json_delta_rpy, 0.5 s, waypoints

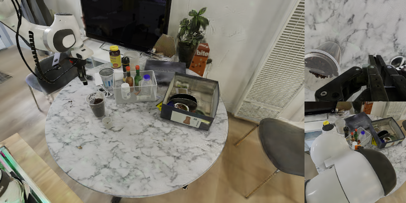R 514 244 153, -3 -3 -100, 61 79 -4, 8. Camera 131 -473 735, 59 41 -70, 59 -81 3

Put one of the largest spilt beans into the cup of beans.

{"arm": {"position": {"x": -18.9, "y": -113.2, "z": 25.6}, "rotation": {"roll": 1.6, "pitch": -1.6, "yaw": -16.1}, "grip": 0.00}}
